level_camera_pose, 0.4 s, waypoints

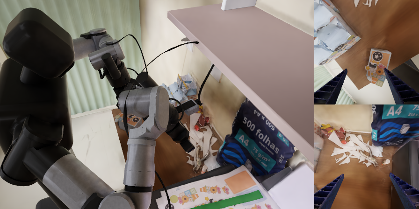R 99 617 470, 51 82 28, 47 1 -88, 103. L -113 690 706, 29 96 3, -29 12 -95, 86. Camera 816, 0 69 72, 100 0 0
R525654367551582528547501412103 L472672427529596503471512405086

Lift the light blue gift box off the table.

L473678418497600501452499412086
